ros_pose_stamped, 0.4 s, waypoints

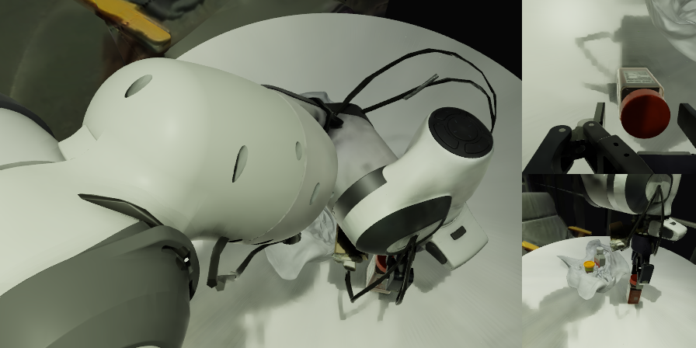R 618 -148 101, 0 0 -100, 87 49 0, 67. Camera 249 -186 873, 40 33 -85, 63 -78 0
pose: {position: {x: 0.6178, y: -0.1480, z: 0.1011}, orientation: {x: -0.503, y: -0.865, z: 0.001, w: 0.001}}
gripper: {position: 0.0672}

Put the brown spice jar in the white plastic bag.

pose: {position: {x: 0.6186, y: -0.1480, z: 0.1008}, orientation: {x: -0.503, y: -0.864, z: 0.001, w: 0.001}}
gripper: {position: 0.0033}
